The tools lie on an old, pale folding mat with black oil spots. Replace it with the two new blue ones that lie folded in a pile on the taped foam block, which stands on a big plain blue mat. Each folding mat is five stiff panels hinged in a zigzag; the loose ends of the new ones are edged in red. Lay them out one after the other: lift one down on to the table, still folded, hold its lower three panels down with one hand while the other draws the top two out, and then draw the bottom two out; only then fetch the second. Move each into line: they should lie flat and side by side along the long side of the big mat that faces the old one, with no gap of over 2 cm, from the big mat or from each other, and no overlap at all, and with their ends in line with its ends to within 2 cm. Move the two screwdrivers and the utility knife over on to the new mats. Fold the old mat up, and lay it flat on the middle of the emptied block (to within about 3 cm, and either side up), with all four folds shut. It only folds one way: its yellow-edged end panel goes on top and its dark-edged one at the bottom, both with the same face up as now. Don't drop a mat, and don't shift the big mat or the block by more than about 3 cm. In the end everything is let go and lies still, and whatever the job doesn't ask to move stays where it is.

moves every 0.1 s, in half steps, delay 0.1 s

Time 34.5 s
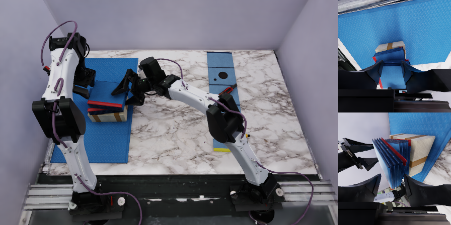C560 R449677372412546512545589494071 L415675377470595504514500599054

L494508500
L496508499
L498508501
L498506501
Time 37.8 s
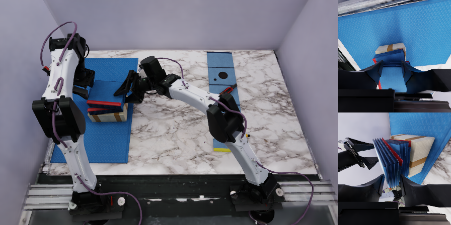C560 R449677373412546512545589494047 L414675378469595506513499599054

R508450499501500510490 L449424499515504518500
R514430497503498514490 L444422490517506524500
R538422495503496514490 L450422479519514529500
R564414494503494514490 L461408474525520536500
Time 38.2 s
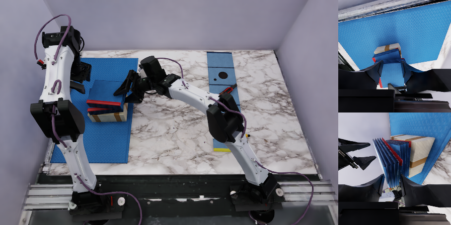C560 R449677373412545512545589494047 L412669380467594511516494598054

R591414493502492512490 L473410471527526535500
R609416495503490509490 L482418479529530534500
R612420492507488508490 L489438487526530531500
R608424483509484507490 L497456491521532529500
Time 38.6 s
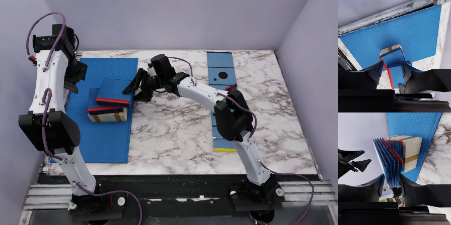C560 R460676375412546513545589490047 L411660374462589524529487595054

R604428471509480507490 L500462494520532527500
R604434463506478506490 L500458494520532527500
R578436462505480509490 L494458496519524523500
R580448461505480507490 L499454496521526524500
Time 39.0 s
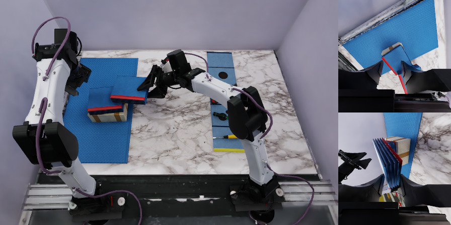C560 R475674377413547512546588492047 L414658372461586533545486588054

R581458460505480507490 L502456493521528524500
R589468458502478506490 L504460488521530522500
R590482460502480506490 L508452487523532524500
R585496463503482508490 L509450488525534523500
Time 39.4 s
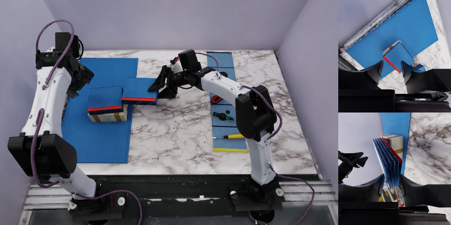C560 R486676377413549509548587494047 L416656369462582542557485580054

R573500459501482508490 L511454490523534522500
R555512459501480510490 L514458491522534520500
R544516463504480511490 L514460493522534520500
R538526463505480513490 L516462490521534518500
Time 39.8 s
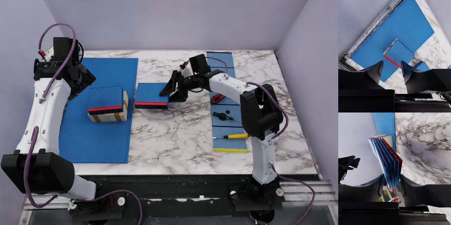C560 R496685377414551508551586494047 L419652366465577553571485569054

R535540466502482512490 L519458489522538520500
R532554472501484510490 L522454486524542521500
R523542475500486511490 L518460491524534519500
R516544473498486507490 L521460488524538519500
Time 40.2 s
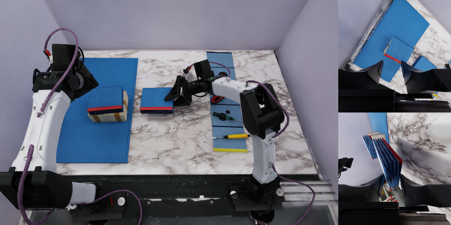C560 R501693376414551507551586498047 L423650362472573562583486554054

R509542471495488504490 L524458489524542521500
R505536473496488501490 L528458484525548523500
R503536473496490499490 L531454480527552522500
R501530474494490496490 L533450480530552523500
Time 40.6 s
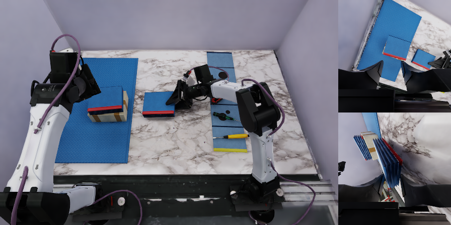C560 R502700376415553506553585499047 L428647358481568571593489535054

R499524475495492493490 L534452482530552523500
R498514475494492489490 L536456483528552524500
R496512478495494485490 L533460486524548521500
R496512476493494486490 L523466492523538517500
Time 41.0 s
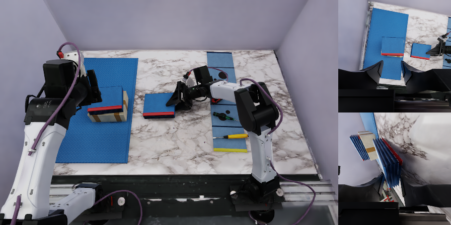C560 R502702376416554505554584500047 L433642353495561579599494510054

R495514474493496479522 L513474500519524512500
R497516473489496476522 L505482507516514509500
R497518473490496472527 L500484511513506508500
R497518469487496471508 L498484511513502506500
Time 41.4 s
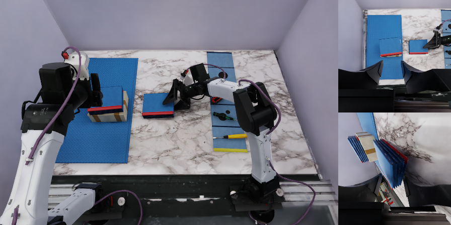C560 R500701377420559506559581502067 L436640351503558581600498497054

R503520467486496473506 L496484512514500504500
R505522466486496478500 L496484512514500504500
R507526466485496482500 L495486510512498504500
R509528465485496486500 L494484508511498502500
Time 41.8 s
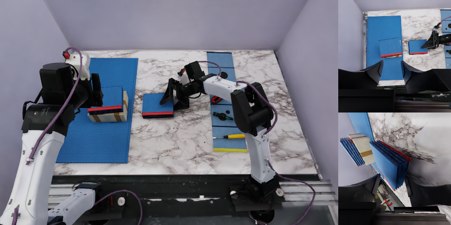C560 R499703377426567507567574502075 L436640352504557582600499496054

R509526467486496490500 L496486506509498501500
R509526467487496492500 L497492503
R509526467487496492500
R509526467487494492500 L496504499
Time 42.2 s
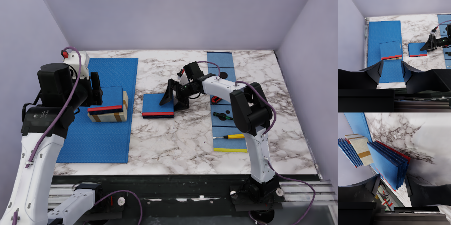C560 R499703377427568507568573501075 L436638353504552585600500495054

R509526467487494492500 L497506499
R509526467487496492500 L497506499
R509526467487496492500 L497504499
R509526467487494492500
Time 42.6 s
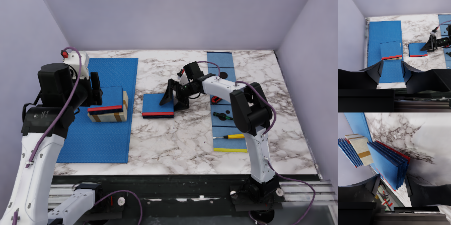C560 R499703377427568507568573501075 L436638353503552585600500496054

R509526467487496492500
R509526467487496492500
R510524469487496492500
R508524469487496492500
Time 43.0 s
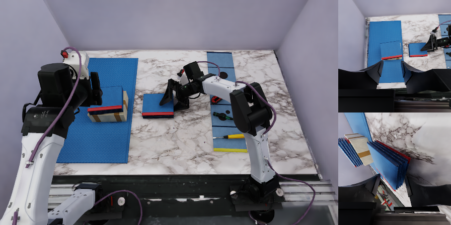C560 R499703377427568507568573502075 L436638353503552585600500496054

R509524471487498494500
R508524474487498494500
R508524474485498493500
R508524474485498493500
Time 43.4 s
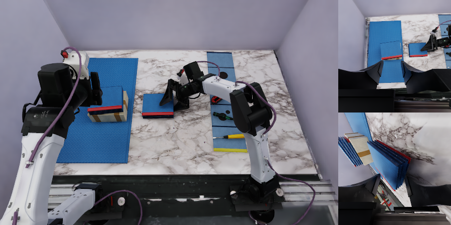C560 R499703377427568506568573503075 L436638353503552585600500496054

R508522474485500493500
R510524473485500495500
R508522474487500494500
R508522474487500494500
R508522474487500494500
R508522474487500494500
R508522474487500494500
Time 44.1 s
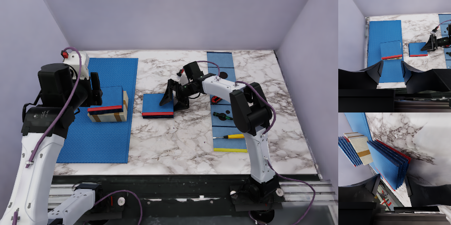C560 R499703377427568506568573504075 L436638353503553585600500496054

R523514475487500494500 L519482517486504496500
R539504473487500494500 L535464532471506491500
R542502474487500494500 L538460535473506490500
R555490487485502495500 L551486537467508486489
R563476505487504494500 L558532520458510483489
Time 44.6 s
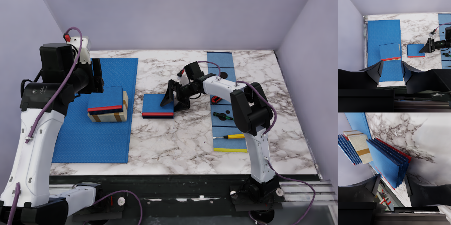C560 R500703376426568504568573504074 L438634360504561579600498496052

R563470522490506495465 L562544520458510483483
R559462547495510498465 L563560527460510482490
R543452574506510504474 L561576521462510482493
R524446579516508509500 L546546511476508485500
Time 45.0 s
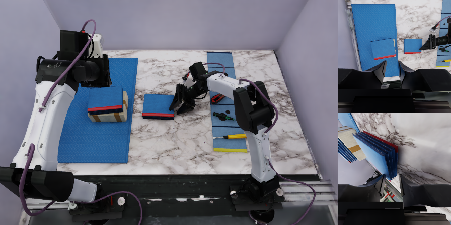C560 R507705373430571494572569494041 L445643365510576564599491494034

R519450584520510510485 L548538515479508484492
R513454585521510512485 L552534520479508484492
R508454593524510513489 L558546530477508483493
R511462590523510511500 L549542523480508486500
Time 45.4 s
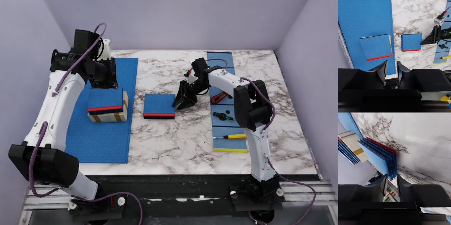C560 R509704377430571494571570492026 L449652369515583553599486494026

R510468581525510510500 L550550521476508485491
R508472571527510510500 L552544520476508485492
R505476566526508508500 L559548528474510482494
R501476563526508508500 L551540518478508485500
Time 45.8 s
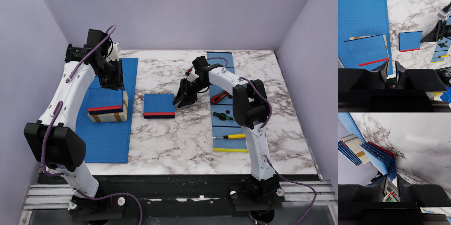C560 R510704380429570493571570490026 L454662374520588542598481495017

R501476563528508507500 L550548514475508483492
R501474563528508507500 L552544515473508484492
R501474563528508507500 L557544524475508483494
R501474563528508507500 L552542515476508485500
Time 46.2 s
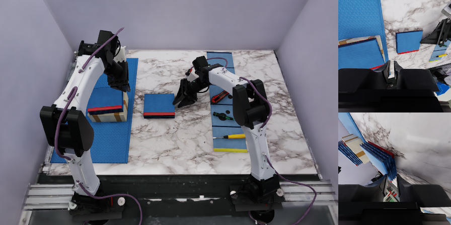C560 R510704380429570493570570490026 L459671379525592531597475495009

R501474563528508507500 L547542502476508485491
R501476563528508507500 L542526498478508487491
R500474559526508508500 L539516503483506487500
R497472546522506509500 L539514503483506489500
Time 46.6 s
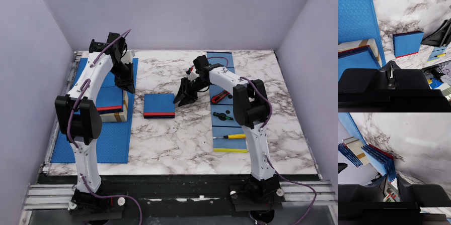C560 R511705383429571498571570492026 L463680382529593521596471496000

R491472529513502508500 L537516495483506489500
R489476512509500507500 L533512490486506490500
R490480501504498505500 L530508489486506490500
R492486496 L528502490488504489500
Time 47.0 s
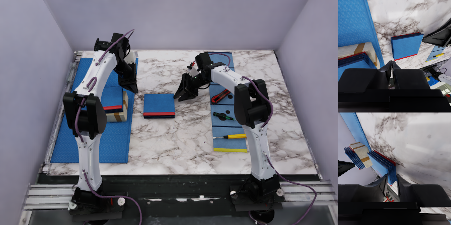C560 R511703389428569505569572496026 L465684384531594515595469497000

R495488491 L530502494488504491500
R495488491 L529506492488504491500
R495488491 L526502489488504491500
R497488491 L525498487491504493500
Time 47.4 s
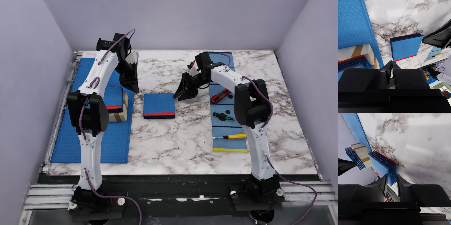C560 R511703389428569505569573496026 L466685386532594513595468497000

R497490492 L522494484493504492500
R500492494 L522490486495504493500
R501492496 L522490486495504493500
R501492496 L521490486495504493500
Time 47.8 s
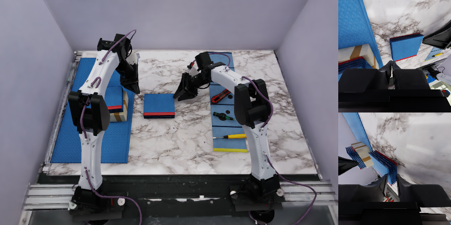C560 R510703389427568504568573496026 L467686386533594511594467498000

R501492497 L519490487495504493500
R502492499 L514492491
R500494500 L505496496
R501494502
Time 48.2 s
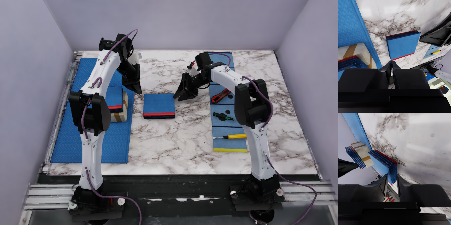C560 R510702388427568504568573495026 L469685384536593509593464497000

hold
L497502503
L497504503
L497504503
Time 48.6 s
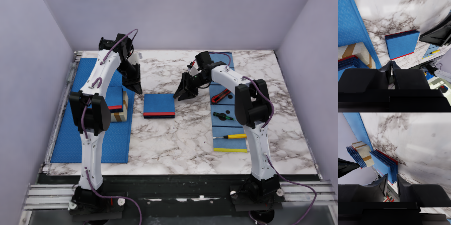C560 R510701388427568504568573496026 L470685384537593508593464497000

L496502501
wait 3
R489502493500498500500
R481502488500496500500
R479502488
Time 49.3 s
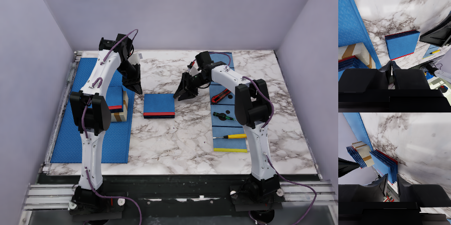C560 R510701388427568504568573496026 L470685384536593508593464497000

R476502485500494500500
R478502487
R481502490500496500500
R483502489
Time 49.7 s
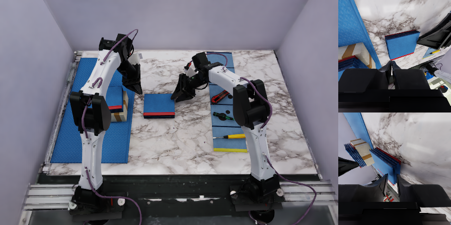C560 R507701386427568502568573498026 L470685384536593508593464497000

R483502489500496500500
R481502490
R484504491500496500500
R489502493
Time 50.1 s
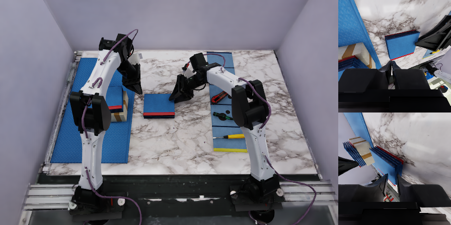C560 R505701384427568501568573498026 L470685384536593508593464497000

R490502495
R490504495
R490502495
R490504495
R490504495
R494504496
R499506498
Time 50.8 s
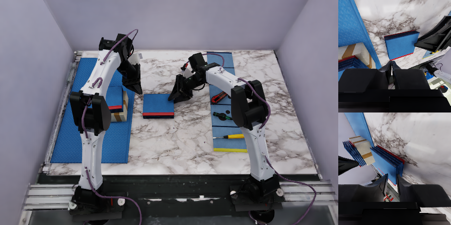C560 R504701384427568500568573500026 L470685384537593508593464497000

R502506499
R502506499
R502506499
R502506499
R502506499
R502506499
R502506499
R502506499
R502506499
R502506499500500500474
R502506499500500500474
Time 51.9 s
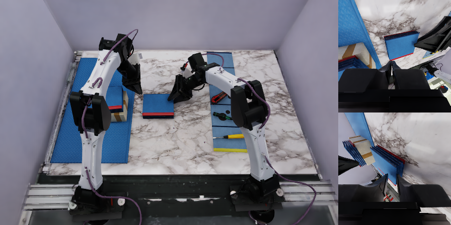C560 R504701384427568500568573500021 L469685384536593508593464497000

R502506499500500500484
R502506499500500500491
R502506499500500500491
R502504499500500500491
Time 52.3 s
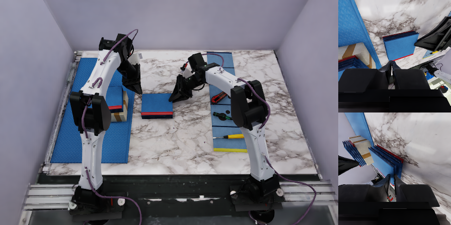C560 R504701384426568500568574500010 L469685384536593508593464497000

hold
hold
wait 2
R508492487
R514482474
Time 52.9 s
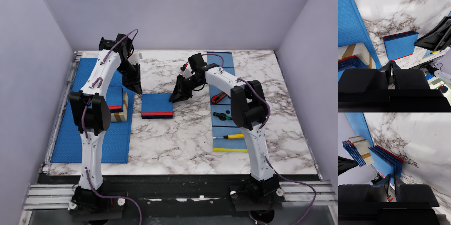C560 R504701384426568500568574500010 L469685384536593508593464497000

R513456466
R513428464
R508402468
R504382469
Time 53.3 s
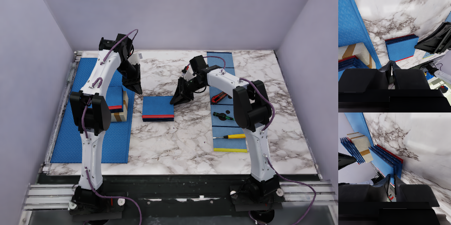C560 R505699380426568499568574499010 L469685384536593508593464497000

R502378457
R503382448
R501388442
R502394440
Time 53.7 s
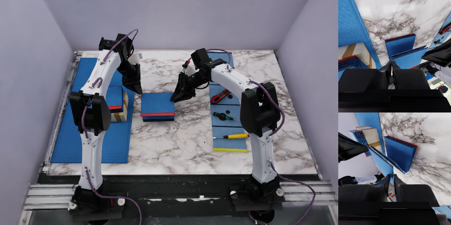C560 R505685374426567499567574501010 L469685384536593508593464497000

R502422459
R505444477
R504468494
R504480499
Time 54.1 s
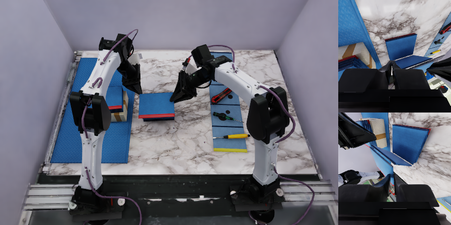C560 R505676368426567498567574501009 L469685384536593508593464497000

R504482499
R504482501
R504482501
R504482501
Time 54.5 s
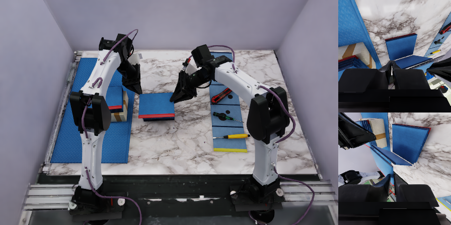C560 R505675367426568498568574500009 L469685384536593508593464497000

R503484501
R501490502
hold
hold
